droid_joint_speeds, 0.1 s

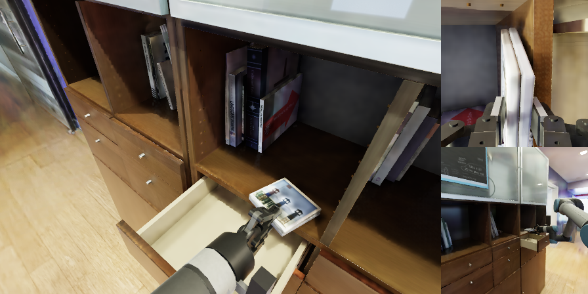R joints -231 -20 81 -224 -43 78, 734 -413 20, 98 -5 -20, -19 1 -98, 20. Camera 458 -510 430, 59 49 -64, 64 -77 0

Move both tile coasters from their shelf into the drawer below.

[-0.03, -0.14, 0.14, 0.01, 0.03, -0.01, 1.00]
